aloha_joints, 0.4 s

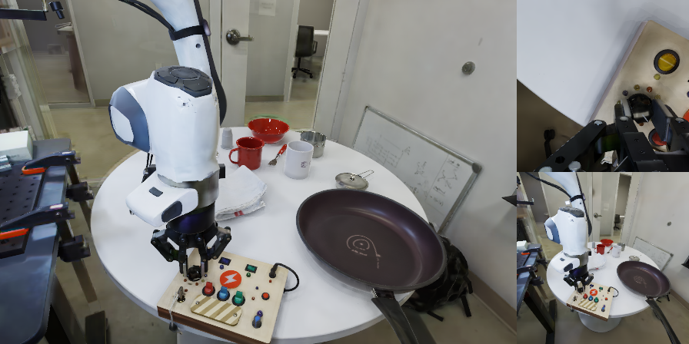R joints -9 41 -13 -133 49 169 39, 396 -232 47, 0 0 -100, 96 -29 0, 25. Camera 322 -597 474, 40 76 -51, 90 -42 7
[-0.162, 0.723, -0.220, -2.317, 0.857, 2.954, 0.688, 0.28]

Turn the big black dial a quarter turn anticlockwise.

[-0.292, 0.703, -0.122, -2.360, 0.628, 3.030, 0.189, 0.14]
